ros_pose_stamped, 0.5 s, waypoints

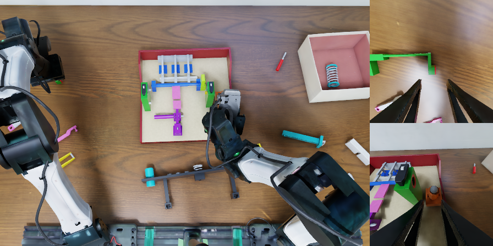R 360 -86 75, 86 -5 -51, -5 -100 1, 33. L 461 419 59, 26 5 -97, 26 -97 2, 46. Camera 24 27 900, 32 0 -95, 0 -100 0
right_pose: {position: {x: 0.3604, y: -0.0859, z: 0.0752}, orientation: {x: 0.867, y: -0.021, z: 0.497, w: 0.015}}
right_gripper: {position: 0.0330}
left_pose: {position: {x: 0.4611, y: 0.4193, z: 0.0588}, orientation: {x: -0.983, y: -0.131, z: -0.131, w: 0.009}}
left_gripper: {position: 0.0464}

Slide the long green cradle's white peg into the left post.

right_pose: {position: {x: 0.3605, y: -0.0859, z: 0.0752}, orientation: {x: 0.868, y: -0.022, z: 0.497, w: 0.016}}
right_gripper: {position: 0.0325}
left_pose: {position: {x: 0.4675, y: 0.4235, z: 0.0297}, orientation: {x: -0.983, y: -0.132, z: -0.129, w: 0.013}}
left_gripper: {position: 0.0475}
